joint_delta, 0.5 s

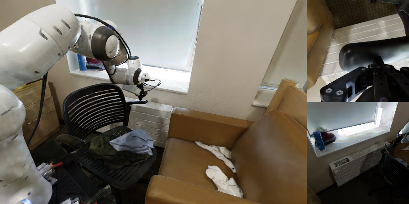R joints 11 59 8 -78 -16 156 18, 765 245 0, 31 8 -95, -15 99 4, 0. Camera 22 -429 526, 70 52 -48, 62 -78 7

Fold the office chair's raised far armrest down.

R497525498507497528497500
